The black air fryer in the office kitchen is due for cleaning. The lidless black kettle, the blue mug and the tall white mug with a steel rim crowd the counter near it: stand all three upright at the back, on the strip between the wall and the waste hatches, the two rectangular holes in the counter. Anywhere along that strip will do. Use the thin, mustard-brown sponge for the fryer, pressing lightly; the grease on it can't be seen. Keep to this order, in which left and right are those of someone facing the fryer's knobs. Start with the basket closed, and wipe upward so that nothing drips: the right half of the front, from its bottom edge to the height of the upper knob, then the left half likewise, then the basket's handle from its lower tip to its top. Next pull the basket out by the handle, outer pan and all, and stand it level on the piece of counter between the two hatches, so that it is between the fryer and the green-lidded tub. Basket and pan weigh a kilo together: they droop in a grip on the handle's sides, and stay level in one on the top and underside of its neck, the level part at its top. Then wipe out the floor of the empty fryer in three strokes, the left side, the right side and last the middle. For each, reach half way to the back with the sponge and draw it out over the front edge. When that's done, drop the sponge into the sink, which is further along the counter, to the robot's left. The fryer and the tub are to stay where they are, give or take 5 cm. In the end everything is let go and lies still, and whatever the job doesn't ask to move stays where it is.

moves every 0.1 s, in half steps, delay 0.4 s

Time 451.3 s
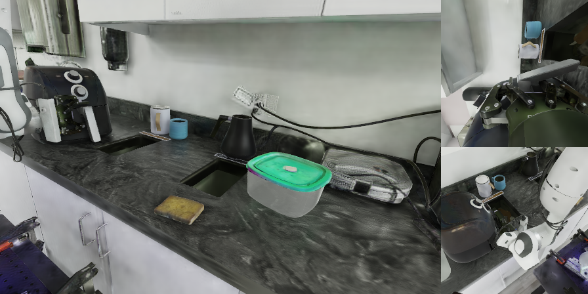C520 R377555462552500586500600500069e383451361

R503502498500500500460
R503502498500500500460
R503502498
R503502498
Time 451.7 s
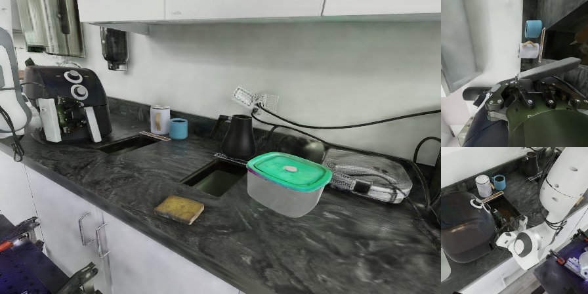C520 R376555463551500586500600500044e383451361

R503502498
R507502496
R508502494
R515500490
R522500486
R528500481
R528500481
R525498481
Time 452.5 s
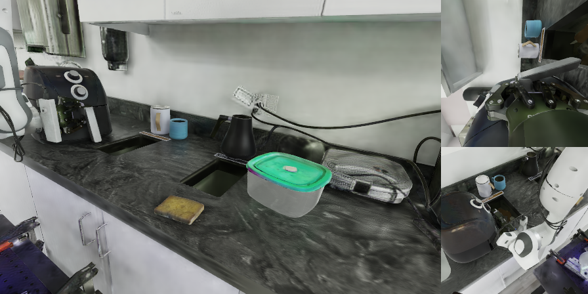C520 R377555463551500586499600500044e384451361

R525496481
R527496479
R527494479
R525494481
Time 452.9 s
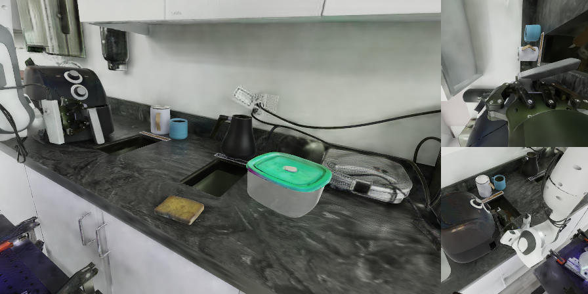C520 R381555460552500586499600500044e384449359

R525494481
R525492481
R528492481
R532492479
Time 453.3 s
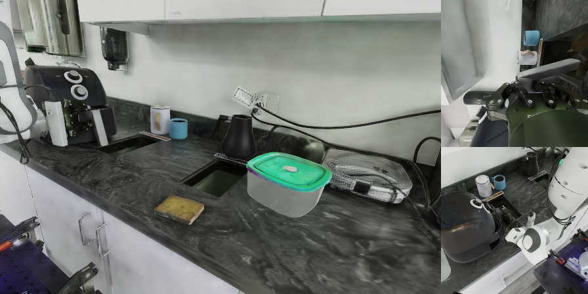C520 R387555456552501586500600499043e385447356

R533490478
R537488473
R540488470
R540486473
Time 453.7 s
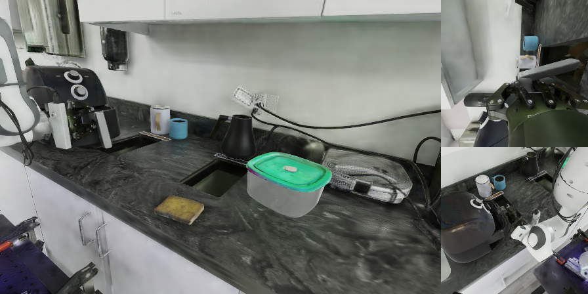C520 R393556451552501585500600499043e385445353

R539486476
R539484476
R538484474
R538484474
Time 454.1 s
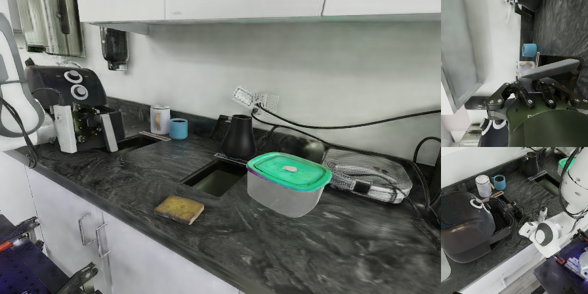C520 R401556445552502585500600498042e385443348

R539484476506500501490
R544486473504506499490
R546484472504510499490
R548480470506518501490
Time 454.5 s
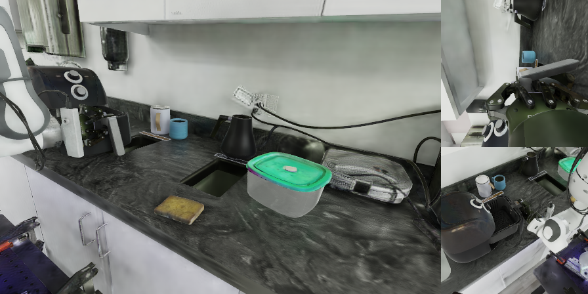C520 R410556438552502585500600498042e386441344

R551480465506526501490
R554478466506532498490
R555478468506534498490
R563478468506534498490
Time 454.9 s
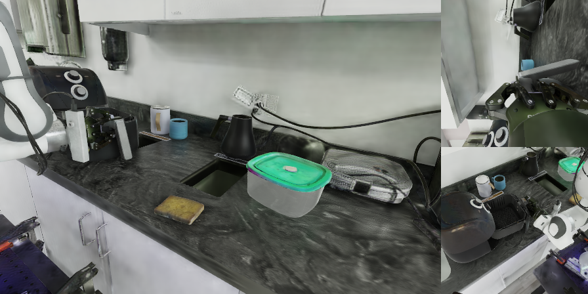C520 R420556431558502582500600497042e387440341

R565480471506530498490
R569482470506528498490
R570480472506526498490
R571480477503522498490
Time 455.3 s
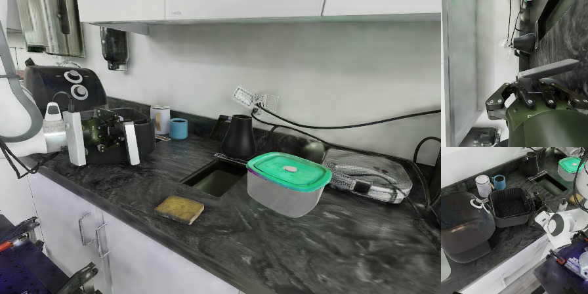C520 R433555421576502566499600498042e387440340

R572482478503522498490
R574484477504522499490
R572486478506524498490
R561494483503522498490
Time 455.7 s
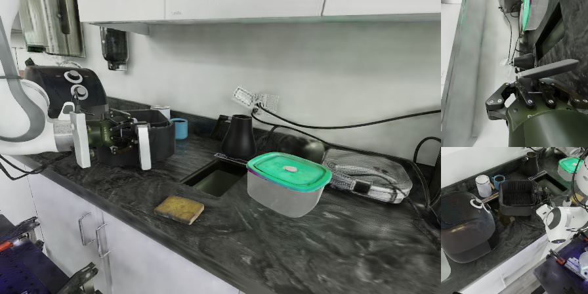C520 R448554413588502548499600498042e389440341

R552500487501520497490
R531508499499512498490
R518508502499508498490
R506506508
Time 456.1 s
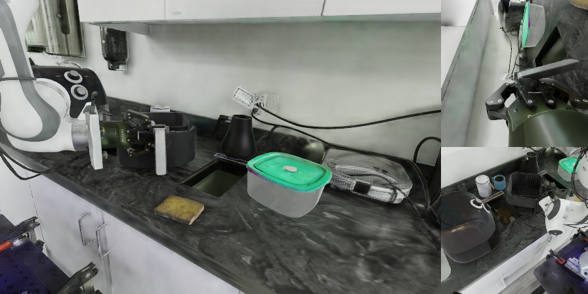C520 R464554406595502532498600498042e394441341

R502508506
R499502506
R499500506
R500496507
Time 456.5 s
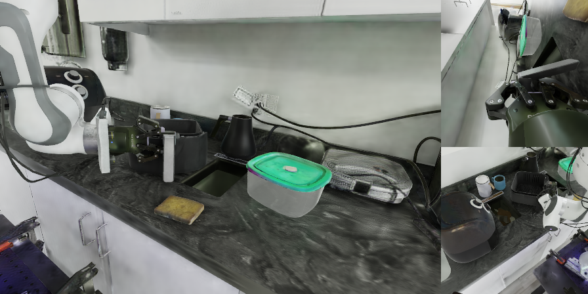C520 R470558404597504524497600495042e398443346

R500496507
R499496506
R499496506
R499496506
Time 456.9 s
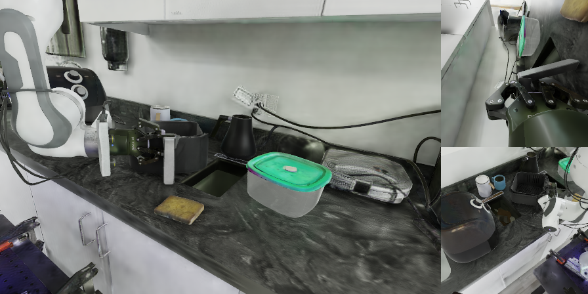C520 R470560404597503523498600496042e400445348

R499498506
R501498504
hold
hold
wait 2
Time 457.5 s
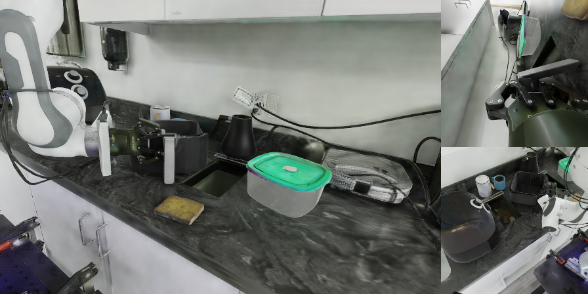C520 R470559405597502523498600497042e400445348

R497500499498500501540
R497500499498500501540
R497500499498500501540
R498502497498500501537
R490500492498500501527
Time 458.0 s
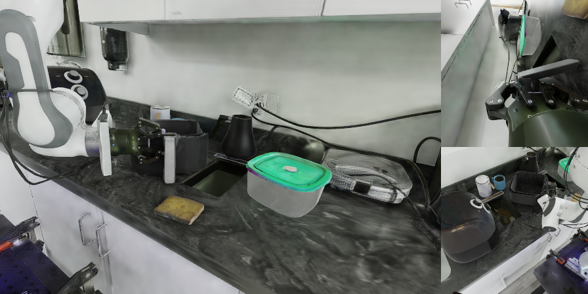C520 R470559405597502524498600497042e400445348

R482498491500500500517
R457494483500500500507
R439490478
R440492461486506500500
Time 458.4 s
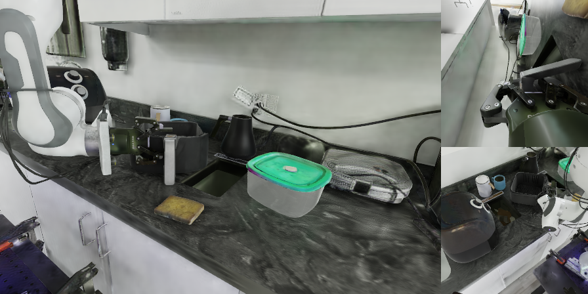C520 R470559405597503524498600496076e399444348

R454496449474510501500
R480510438457514505500
R498516429442516507500
R514518431439516510500
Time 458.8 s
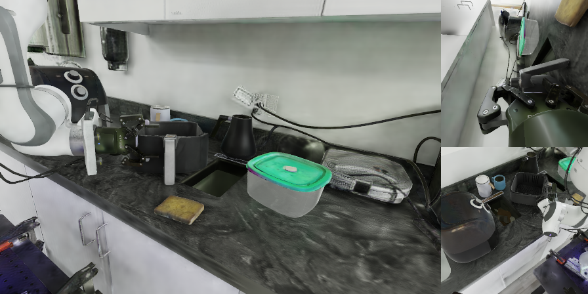C520 R461558401597503524498600494088e395443346

R518518437438514512500
R523522444440512514500
R526522449441510516500
R525520454442506517500
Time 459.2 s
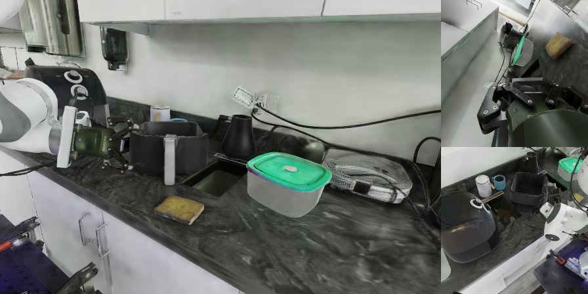C520 R457560388599512511493592460088e390440340

R525520459446506520500
R523518463447504521500
R524520464445504522500
R522518468450502522500
